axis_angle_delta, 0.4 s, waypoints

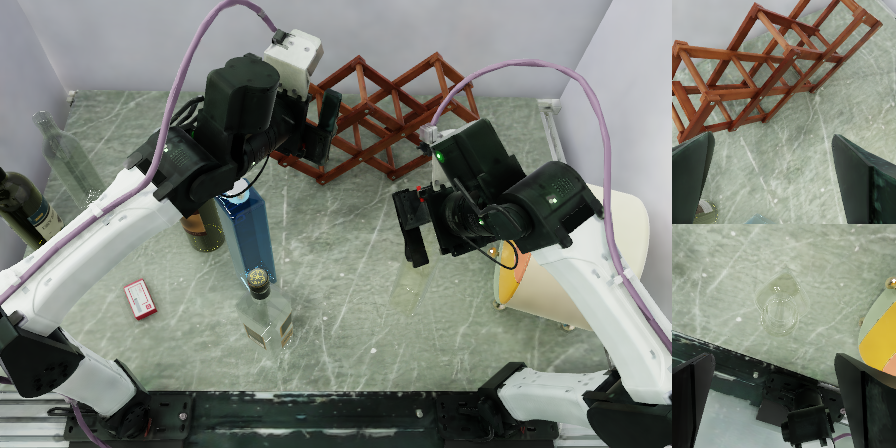R 191 -176 284, 47 20 -86, 36 -93 -2, 87. L 343 19 375, 83 -45 -32, -48 -88 -1, 87. Camera -180 -4 949, 51 -3 -86, -1 -100 3

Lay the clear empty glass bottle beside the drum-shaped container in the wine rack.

right position: -0.4 -0.1 -0.4; rotation: -0.68 0.50 0.53 2.6
left position: 0.0 0.1 -0.3; rotation: 0.40 0.92 0.03 0.4
